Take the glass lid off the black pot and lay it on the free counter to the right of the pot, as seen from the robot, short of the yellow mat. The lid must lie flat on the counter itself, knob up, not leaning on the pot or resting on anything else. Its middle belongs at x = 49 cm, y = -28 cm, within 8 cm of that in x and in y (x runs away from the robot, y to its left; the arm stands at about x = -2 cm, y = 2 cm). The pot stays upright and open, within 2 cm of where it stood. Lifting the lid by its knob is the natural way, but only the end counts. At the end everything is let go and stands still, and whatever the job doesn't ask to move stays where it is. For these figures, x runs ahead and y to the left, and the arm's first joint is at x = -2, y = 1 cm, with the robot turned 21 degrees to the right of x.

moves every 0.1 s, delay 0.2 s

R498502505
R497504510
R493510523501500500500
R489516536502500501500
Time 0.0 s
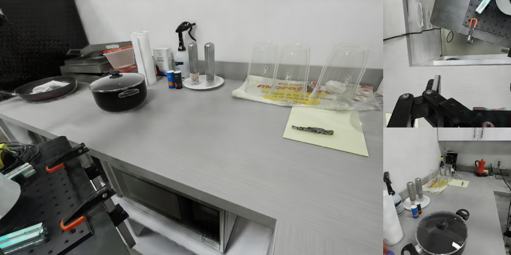C533 R452475334508596473417522552087e359423273

R484523553504500501500
R481529565504500501500
R478533574504500501500
R476536579504500501500
R476537582504500502500
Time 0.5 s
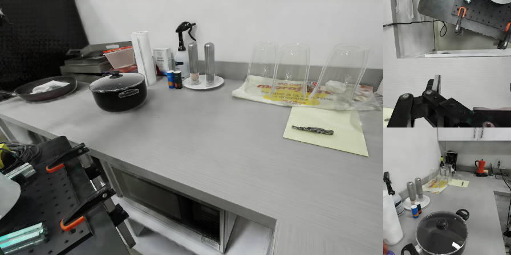C533 R448480346507597476416519551087e362421275

R476538583505500502500
R476537583505500503500
R476535585505500503500
R476533586504500503500
R475533588504500503500
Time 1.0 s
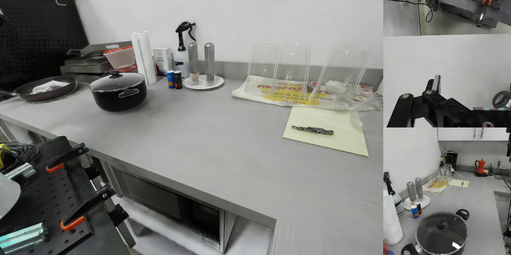C533 R437496378507598483415515550087e373413287

R475534589504500504500
R474534590504500504500
R474535591505500504500
R475536591505500504500
R477539590504500503500
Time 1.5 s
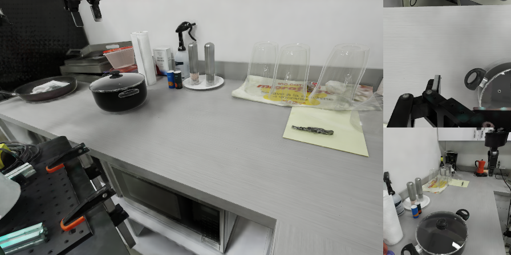C533 R428509407506599489413510549087e386409306

R478541589504500503500
R480544585504500503500
R481545581504500503500
R484544571503500502500
R486542563503500502500
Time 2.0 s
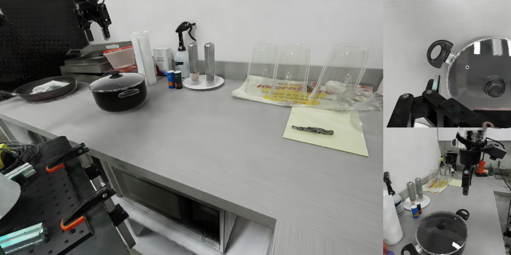C533 R418524436502600495412504547087e402412329

R490537550503501501500
R493532541
R498523530502501500500
R500516523
R502507516
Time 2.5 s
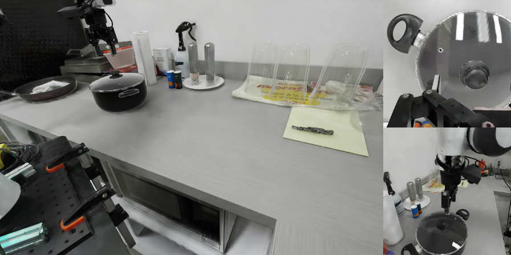C533 R412540453499600498412500547087e412421346

R504502511
R504498509
R504497507
R504497506
R504498506
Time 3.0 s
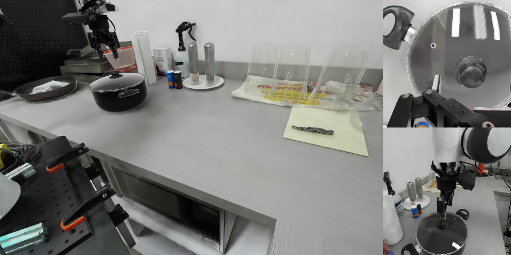C533 R411544456498600498412499547087e413424350

R503499505
R502500503
hold
hold
hold
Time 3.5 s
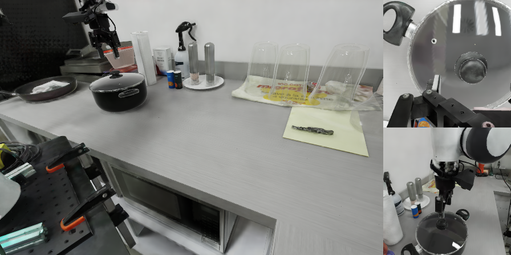C533 R412543458500600499412500547087e413425351

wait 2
R499503502
R499507505
R499517509
R499525512
R499530511
R499532510
R500528507
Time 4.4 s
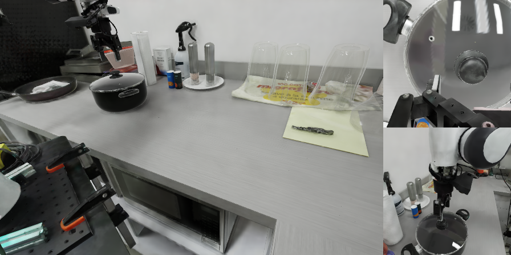C533 R412547460500600499412501547087e414427354

R500522505
R500515504
R500509503
R500503502
hold
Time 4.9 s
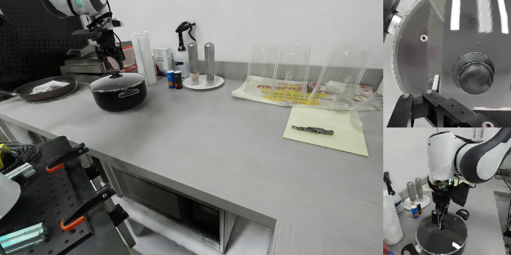C533 R412557461500600499412500547087e416432359

R500499501501500500460
R500499500500500500460
R500499500500500500460
R500499499500500500460
R500499499500500500460
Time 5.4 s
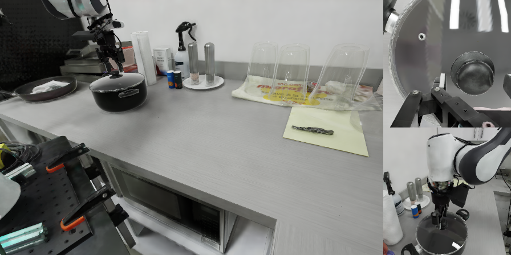C533 R412558462500600499412500547069e416432359

R500499499500500500460
R500499499500500500460
R500499499500500500460
R500499499500500500460
hold
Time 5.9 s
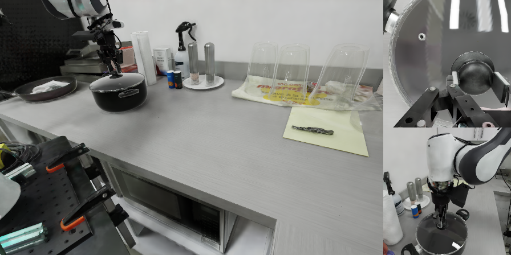C533 R412558462500600499412500547046e416432359

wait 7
R500496499
R500493499
R500484499
R500475499
R500465499
R500458498
R498461498
R497466498
R496476498
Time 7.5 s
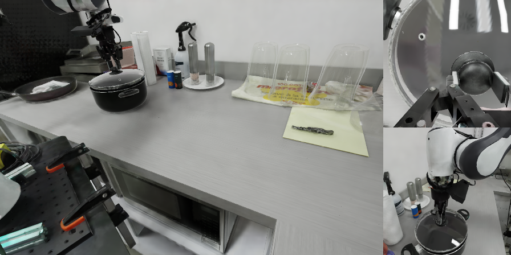C533 R413552462501600500412501548046e415430358

R496484498
R496488498499498502490
R496490498499498502490
R497490499
R499491500
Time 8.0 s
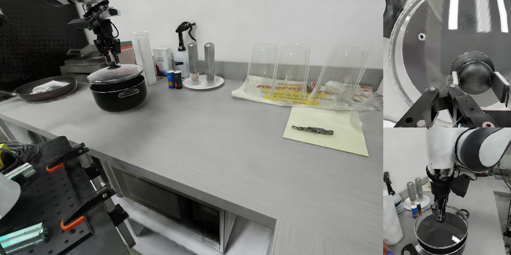C533 R413547462501600500412501548046e414428355

R501494500
R501498501
hold
R500502501
R499502501
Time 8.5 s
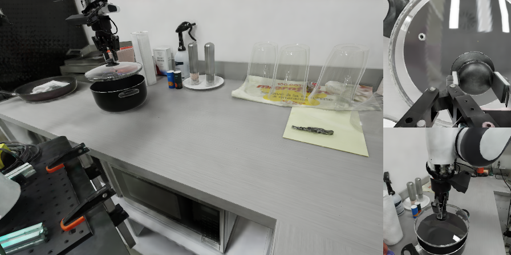C533 R412545462500600500412501547046e414427354

R499502501
R504501498
R508500495
R519499486
R528497478
R542494464
R552491454
R561490446
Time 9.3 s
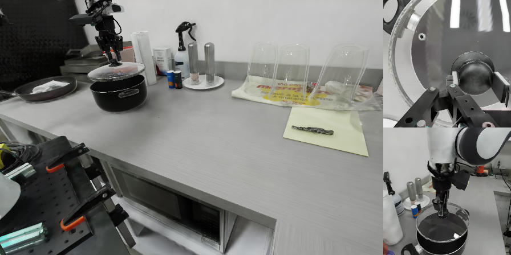C533 R416545460500600499412500547046e415427353

R566490441
R568492439
R568494438502500498490
R568497439502500498490
R567498440503500498490
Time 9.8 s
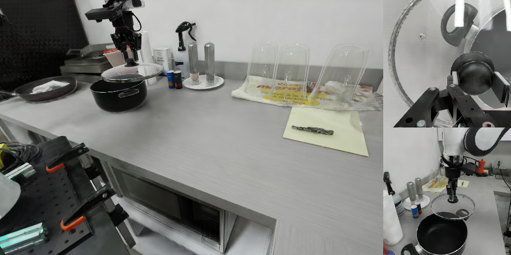C533 R439542444498600497412500547046e418421343

R567500441503500498490
R566501442503500498490
R566501443503500498490
R566502444502500498490
R567503445502500497490
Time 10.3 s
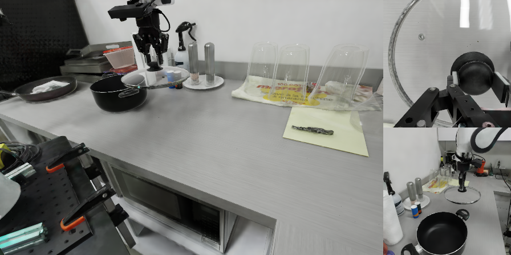C533 R468543420498600497412499547046e420417332

R567504446502500497490
R566511448502500497490
R566518449502500498490
R563533454
R561546459
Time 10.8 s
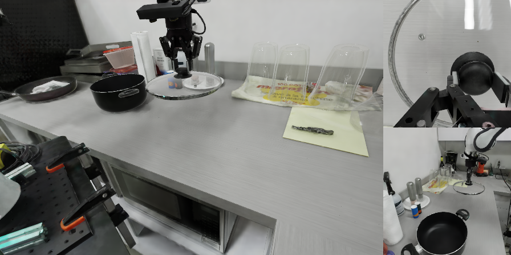C533 R494544399498600498412500547046e425417327

R553559470
R546567478
R535568488
R527565493
R520555498500499497490
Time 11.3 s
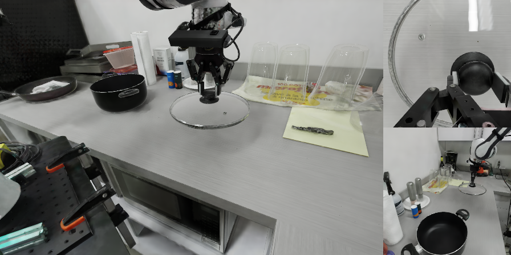C533 R512560383497600499412498548046e437424327

R517546499500499497490
R514533500500498496490
R513525499500498496490
R511518499499498496490
R510514499499499496490
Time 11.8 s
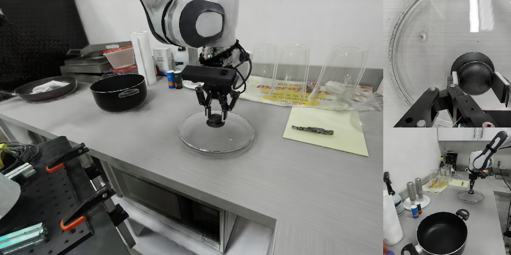C533 R515577382496600500413497548046e448433331

R509510498499499496490
R508507498499499496490
R506507498499499497490
R506506498499499497490
R506506498499499497490
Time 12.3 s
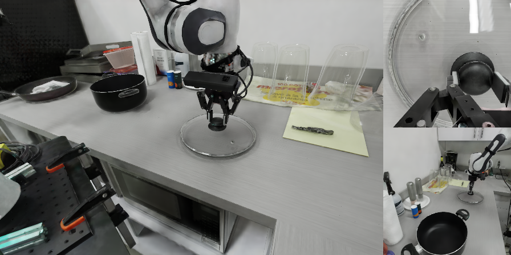C533 R517581382497600501412497548046e450436332

R505506498
R503505499
R500504500
R499503500
R499503500
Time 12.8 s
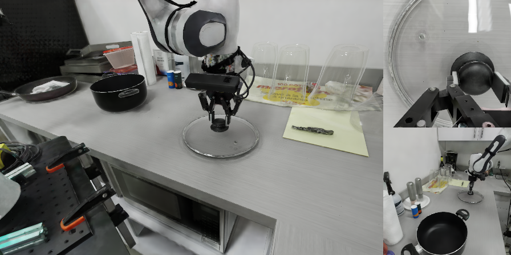C533 R518582382500600500412500547046e450436332

R499503500
R499503500500500500540
R499503500500500500540
R499503500500500500540
R499502499500500500534
